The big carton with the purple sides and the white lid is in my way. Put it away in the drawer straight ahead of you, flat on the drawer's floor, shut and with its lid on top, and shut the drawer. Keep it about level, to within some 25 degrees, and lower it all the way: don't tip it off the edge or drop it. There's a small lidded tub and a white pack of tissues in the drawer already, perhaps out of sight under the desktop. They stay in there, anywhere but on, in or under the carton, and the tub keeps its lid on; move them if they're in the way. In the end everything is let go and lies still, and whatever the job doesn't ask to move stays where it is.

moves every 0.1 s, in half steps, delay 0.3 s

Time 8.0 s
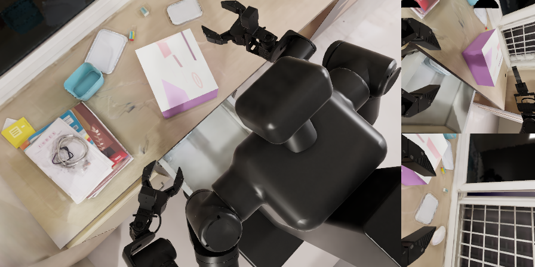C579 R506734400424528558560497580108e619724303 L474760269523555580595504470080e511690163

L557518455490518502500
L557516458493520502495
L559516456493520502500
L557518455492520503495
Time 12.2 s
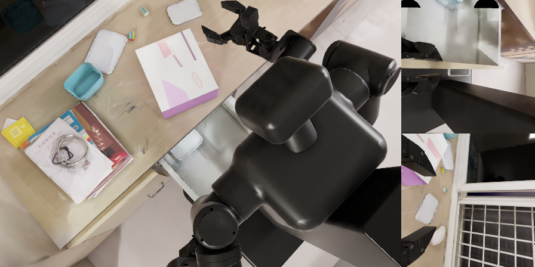C579 R506734400424528558560497580108e619724303 L530785231550571550570501429029e518675159

L480462541496476504500
L477484547496472504500
L470502551494468503500
L471514553496466501505
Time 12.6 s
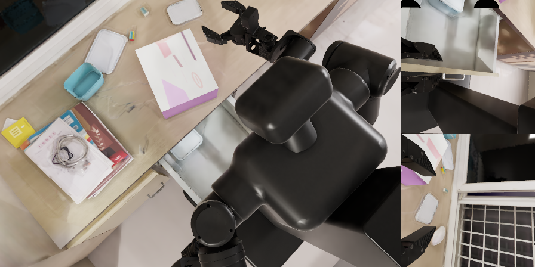C579 R506734400424528558560497580108e619724303 L528777235543574552577499437029e525668159

L473518554497464503505
L477526547499464501506e517520511
L478528546500466500500e503522506
L484532540497468497500
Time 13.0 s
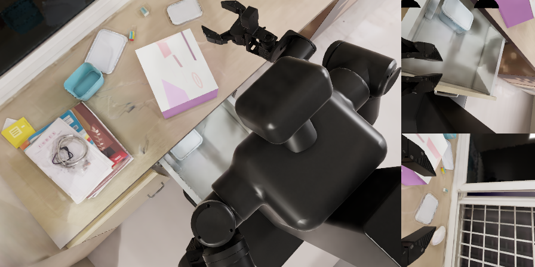C579 R506734400424528558560497580108e619724303 L523777244531577557589499454030e534667162

L481532543499464499500
L478534543499464499500e509532511
L480534541497466500500e494532506
L484532543497468500506
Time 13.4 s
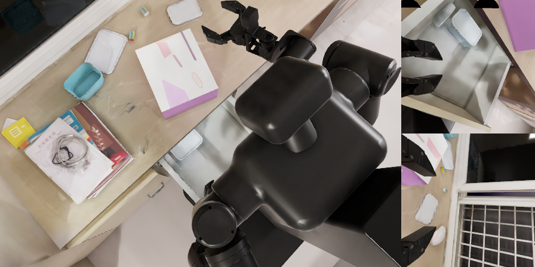C579 R506734400424528558560497580108e619724303 L517784254512578561598499482035e540673165

L482532544499466499506
L480534541499464499507e512542522
L480534541499464499500e499542518
L484534543499468499505
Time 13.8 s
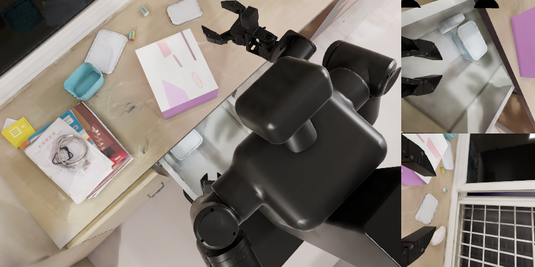C579 R506734400424528558560497580108e619724303 L512791261496580560600499508038e544680169

L482532544499466499500
L491518527499480499500e493530513
L491516524500484500500e477528500
L486522526499482501500
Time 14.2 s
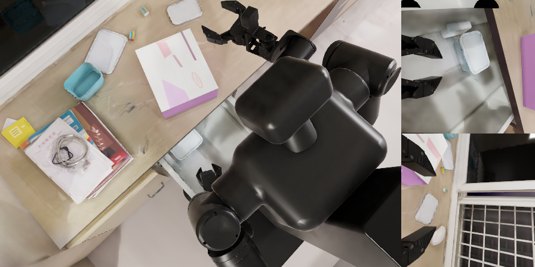C579 R506734400424528558560497580108e619724303 L507799269481581556594499534044e547688175

L491520530500480497500
L495512517500488500500e482522502
L495510511500490500500e469520492
L497512511499492499500
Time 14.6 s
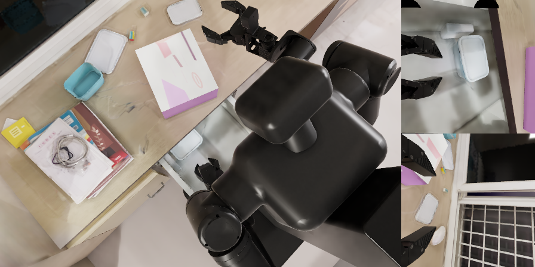C579 R506734400424528558560497580108e619724303 L504803274473581552588499548045e548694179

L496510516500490500500
L495510514500490500500e479520502
L496510510500492500500e466520492
L495508511499494501500
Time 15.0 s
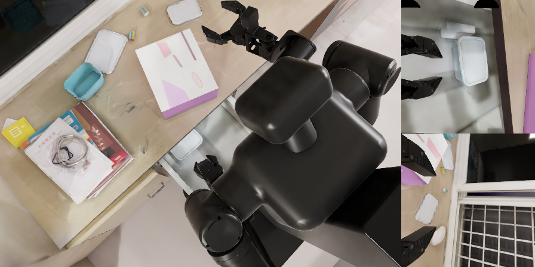C579 R506734400424528558560497580108e619724303 L503805277469582549584499555045e546698181

L497508511499492499500
L499506510e473516496
L499502504e467512488
hold
